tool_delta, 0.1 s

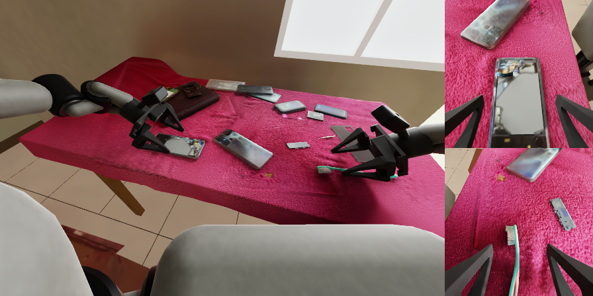R 290 290 241, -78 62 11, 14 -1 99, 67. L -135 295 323, 75 63 -19, -24 0 -97, 88. Base. Camera 329, 0 72 70, 100 -1 0

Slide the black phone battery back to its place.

R514509487501497496501 L522498479501500500501 B500500500
